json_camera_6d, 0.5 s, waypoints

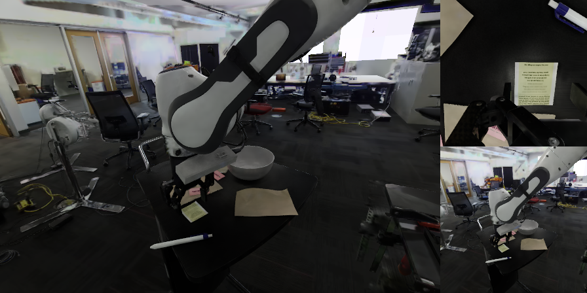R -75 159 553, 5 91 42, -78 30 -55, 74. Camera 401, -5 -91 -42
{"arm": {"position": [-0.075, 0.159, 0.553], "rotation": [0.621, 0.300, -0.724, -0.782, 0.299, -0.547], "gripper": 0.074}}

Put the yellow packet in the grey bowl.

{"arm": {"position": [-0.076, 0.181, 0.566], "rotation": [0.620, 0.297, -0.726, -0.783, 0.301, -0.545], "gripper": 0.073}}
